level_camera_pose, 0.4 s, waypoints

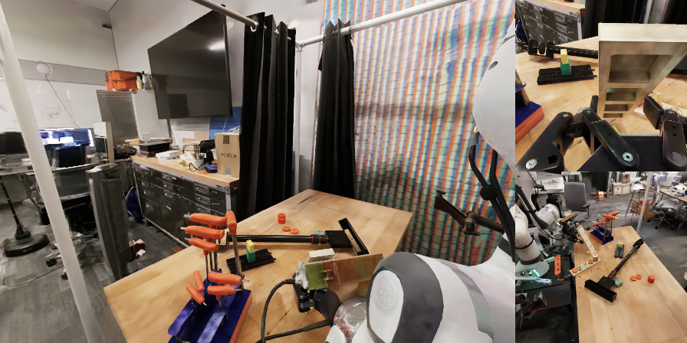R 121 360 410, -16 29 94, 99 -1 17, 53. Camera 474, -1 24 97, 100 2 0
R530590353484529594599499517053

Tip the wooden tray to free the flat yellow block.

R531590353484530594599503516013
